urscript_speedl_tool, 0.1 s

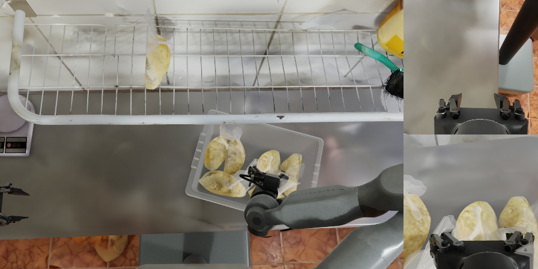R 255 1136 218, 24 79 57, 96 -10 -27, 87. L -478 945 69, 42 91 -1, 12 -6 -99, 63. Camera 1158, 2 96 28, 100 -2 0

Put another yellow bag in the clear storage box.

speedl(in_tool([0.132, 0.017, -0.175, -0.06, -0.01, 0.04]), a=5) # right
rq_move(0) # right
speedl(in_tool([0.000, 0.000, 0.000, 0.00, 0.00, 0.00]), a=5) # left
rq_move(72) # left
